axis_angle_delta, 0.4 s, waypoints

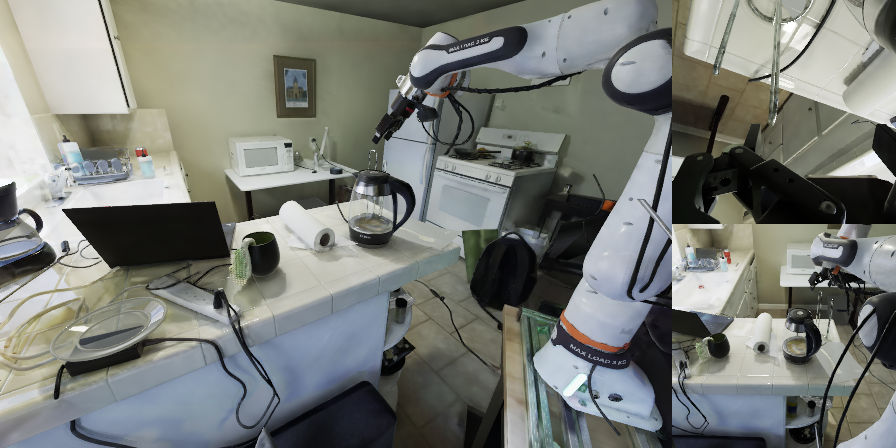R 633 -253 643, 53 -4 -84, 6 100 -1, 88. Camera 269 674 771, 46 -79 -42, -86 -51 1

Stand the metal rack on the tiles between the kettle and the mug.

position: 0.1 -2.9 -1.0; rotation: -0.03 -0.23 -0.97 11.1
